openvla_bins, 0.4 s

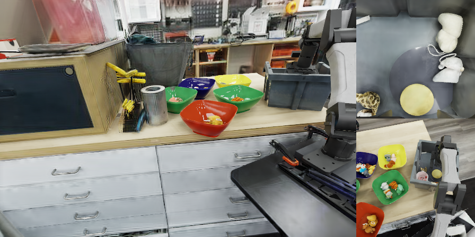R 612 -167 880, 14 72 68, 94 13 -32, 74. Camera 386, -6 -88 -48

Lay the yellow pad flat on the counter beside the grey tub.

129 137 134 125 128 129 255
